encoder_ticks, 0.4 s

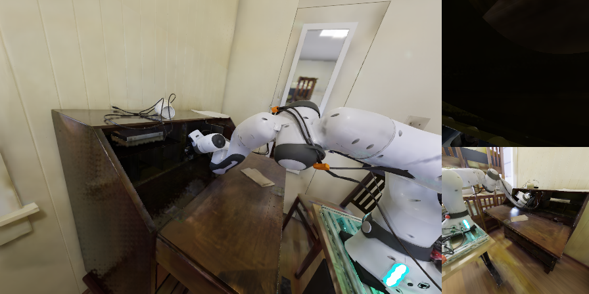R joints 15 79 -49 -73 -8 197 -9, 873 -226 40, 77 -42 -48, 27 -48 84, 29. Camera 391 488 385, 32 -89 -32, -91 -38 17
2214,2943,1491,1212,1953,4290,1940,29

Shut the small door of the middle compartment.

2215,2936,1492,1212,1953,4290,1936,28
